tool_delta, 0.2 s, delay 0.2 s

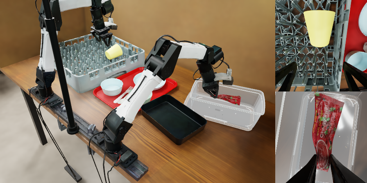R 369 625 858, 44 89 -9, -27 3 -96, 27. L -195 504 1202, 12 99 10, 65 0 -76, 85. Camera 711, 0 58 82, 100 0 0

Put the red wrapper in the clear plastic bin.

R492508536499499499496 L500500500500500500501
